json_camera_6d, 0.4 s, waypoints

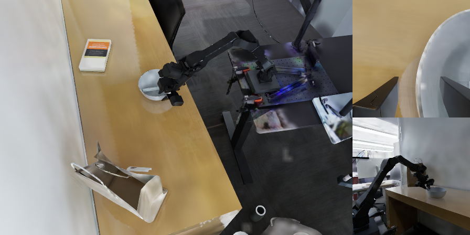R -67 -102 1257, -60 49 63, -37 -87 32, 36. Camera 1075, 0 -53 -84
{"arm": {"position": [-0.067, -0.102, 1.257], "rotation": [-0.709, 0.037, -0.704, -0.368, -0.872, 0.324], "gripper": 0.036}}

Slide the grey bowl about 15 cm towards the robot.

{"arm": {"position": [-0.067, -0.098, 1.264], "rotation": [-0.710, 0.036, -0.703, -0.370, -0.869, 0.329], "gripper": 0.036}}
